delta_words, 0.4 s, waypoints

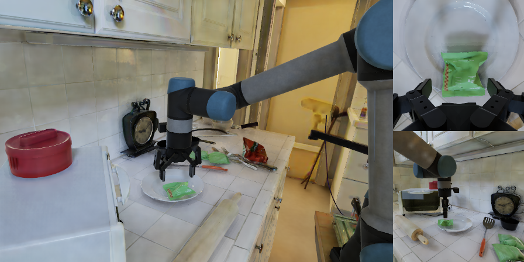R -37 381 701, 0 100 0, 92 0 38, 85. Camera 461, 2 31 95, 100 -6 0

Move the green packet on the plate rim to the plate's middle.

R right 4 down 39 away 8 tipaway 0
